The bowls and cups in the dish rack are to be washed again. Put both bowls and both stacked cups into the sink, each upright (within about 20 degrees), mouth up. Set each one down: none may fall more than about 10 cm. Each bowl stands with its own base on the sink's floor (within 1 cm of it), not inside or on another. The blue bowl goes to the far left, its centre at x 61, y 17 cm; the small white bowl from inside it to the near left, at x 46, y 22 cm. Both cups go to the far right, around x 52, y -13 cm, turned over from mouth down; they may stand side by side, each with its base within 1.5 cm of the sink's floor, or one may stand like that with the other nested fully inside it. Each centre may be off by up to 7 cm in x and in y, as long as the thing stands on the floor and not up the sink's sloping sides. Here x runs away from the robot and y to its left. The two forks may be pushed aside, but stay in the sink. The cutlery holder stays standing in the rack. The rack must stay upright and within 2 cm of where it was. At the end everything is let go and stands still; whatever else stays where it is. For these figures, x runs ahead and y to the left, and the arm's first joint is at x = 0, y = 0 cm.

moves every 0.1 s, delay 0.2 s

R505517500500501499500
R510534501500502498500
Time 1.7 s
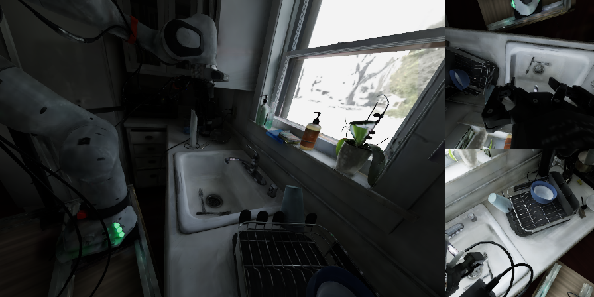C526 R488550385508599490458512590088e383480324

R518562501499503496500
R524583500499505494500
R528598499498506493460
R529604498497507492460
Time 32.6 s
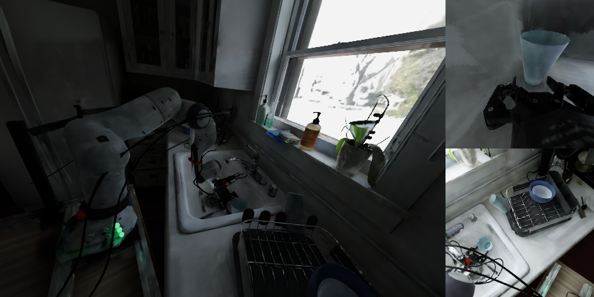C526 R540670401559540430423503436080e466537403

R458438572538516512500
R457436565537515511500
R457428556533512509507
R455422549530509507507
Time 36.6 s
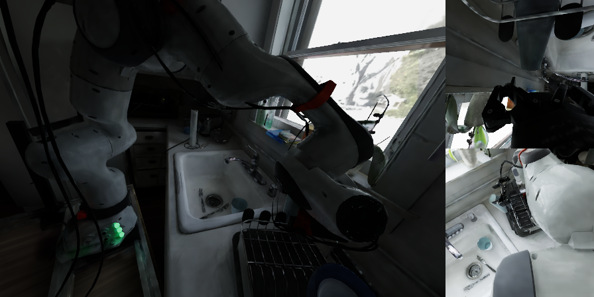C526 R581584356528550582404513525087e464488332

R497498499
R497500499
R496501500
R496501501
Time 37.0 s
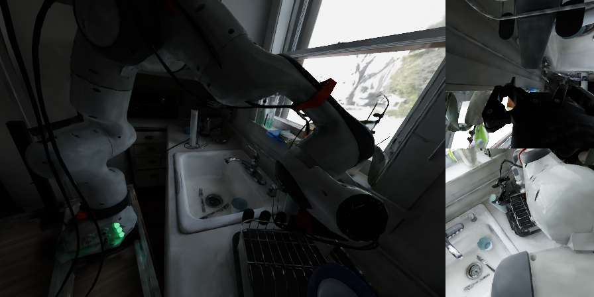C526 R581583356529549582404513526087e464488332

R497501501
R498501501
hold
hold
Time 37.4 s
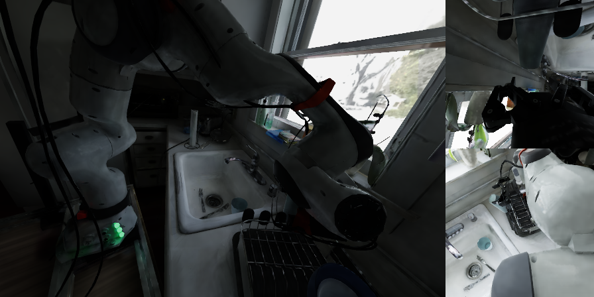C526 R580583356529549582404513526087e464488332

hold
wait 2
R505514504504496503500
R508527508509491505500
R511539509513488507500
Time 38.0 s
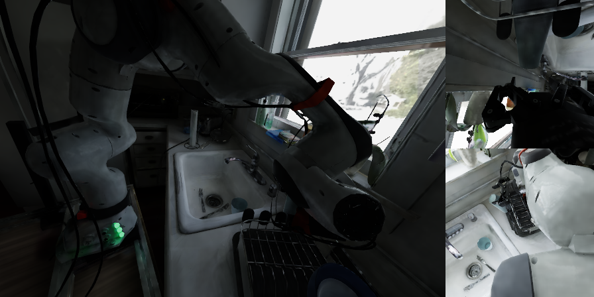C526 R580583356528549582404513526087e464488332

R517549505515487507500
R518547499514490505500
R518540497512492502500
R515525496508495500500
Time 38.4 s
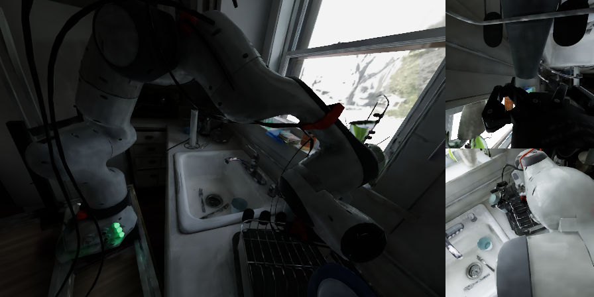C526 R579591360518541589402504518087e472495330

R513511497505496498500
R511501498504497498500
R510497499503497498500
R508498499502498498500
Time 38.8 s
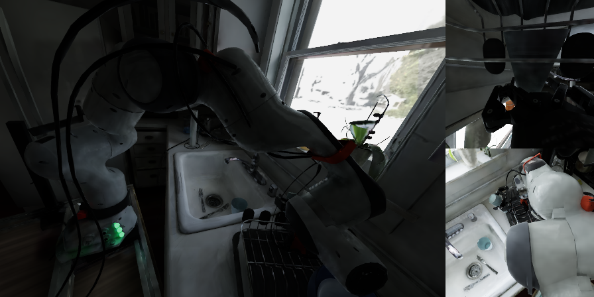C526 R581600359514536592401500515087e479504326

R507501498502498499500
R505504498502498499460
R502505498501499500460
R501505498500499500460
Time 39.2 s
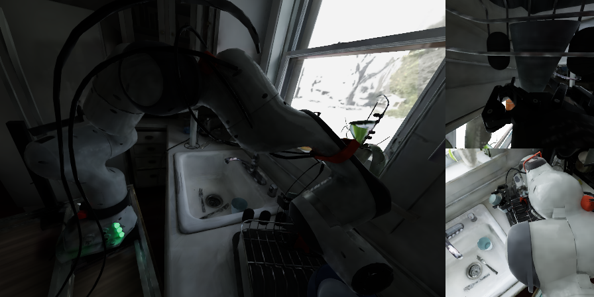C526 R583598360514534593401502514086e480505326

R499502499500499500460
R499500500499499500460
R499500501499499500460
R499500501499499500460
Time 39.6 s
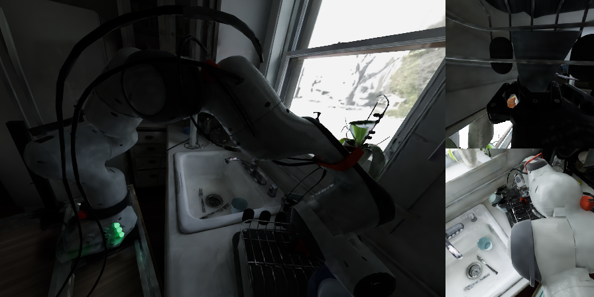C526 R583599359513532594401501513062e481508324

R499500500499500500460
hold
hold
hold
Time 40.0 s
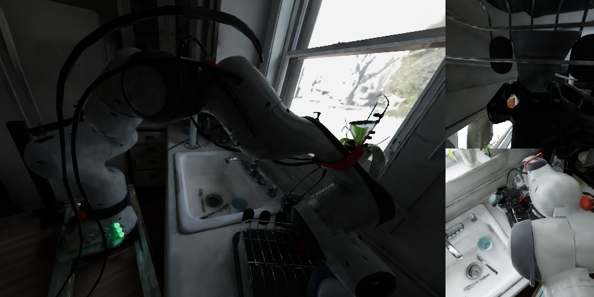C526 R583599359512533594401501513062e481507324

hold
R500490507
R501481514
R502460527
R503442538
R502437539
R500439537498502502490
R496460524499503502490
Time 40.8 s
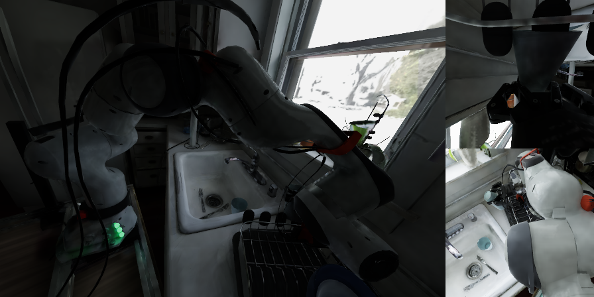C526 R585590366511532594401503510062e479504327

R493480512500504503490
R492495503500504503490
R493502499501504504490
R495502499501504503490
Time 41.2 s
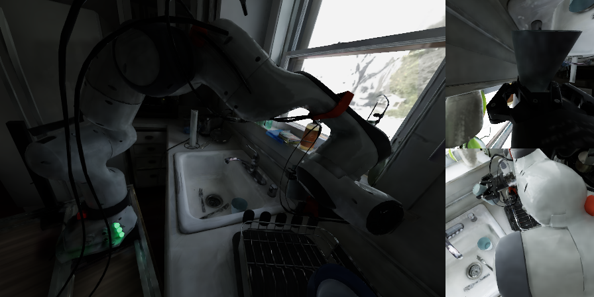C526 R586576374510534594401505509062e475498331

R496500499501504503490
R497498499501503502490
R498495500501503502490
R499495500
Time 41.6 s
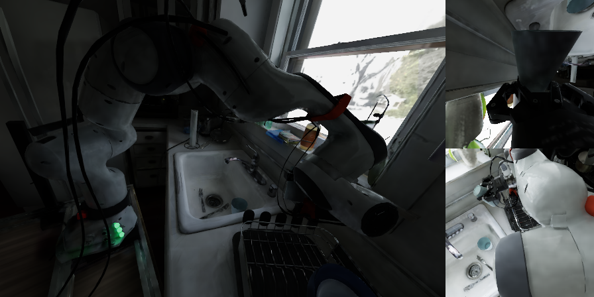C526 R585578373511534593401503511062e474497331

R500496500
hold
hold
R501502500
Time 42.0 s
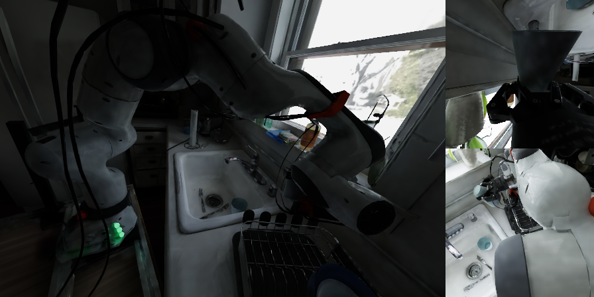C526 R584577373513534593401501513062e473496331

R501503501
R502502501
R502502501
R502502501
R502502501
R502502500
R502501500
R502501500
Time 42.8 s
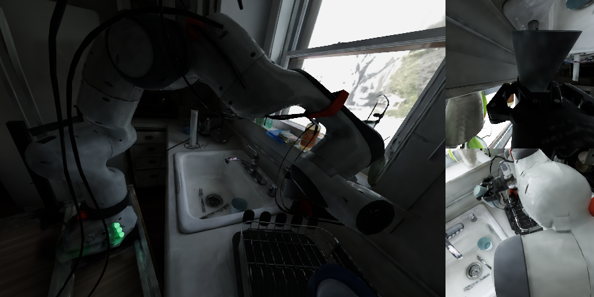C526 R584577373513534593401501513062e473496331

R502501500
R502501500
hold
hold
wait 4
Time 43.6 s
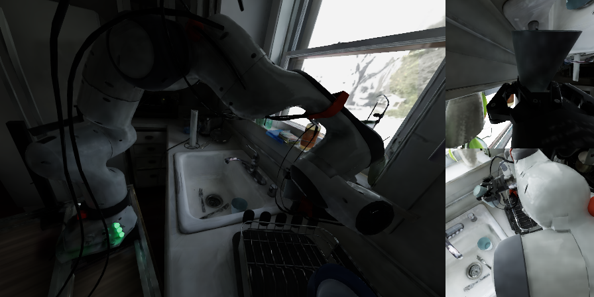C526 R584577373513534593401501513062e473496331

hold
hold
hold
R492495513496499501490
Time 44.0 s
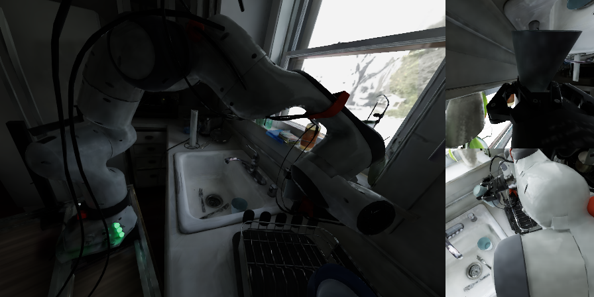C526 R585577373513534593401501513062e473496332

R486491526491498502490
R474483548483497504490
R460477564475496505490
R446473575470496506490
R437471578467496505490
